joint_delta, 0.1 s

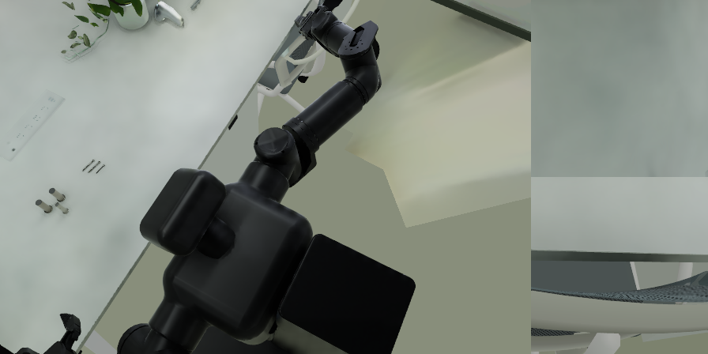R joints 100 -67 -70 -75 -158 3 -19, 227 -891 105, 41 -52 -75, -88 0 -48, 35. L joints 30 17 37 -149 15 64 -36, 369 346 111, 77 -21 -61, -25 -97 2, 108. Camera -170 139 1272, 19 -35 -92, -88 -48 0

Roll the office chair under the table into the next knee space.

R500501498504501507505540
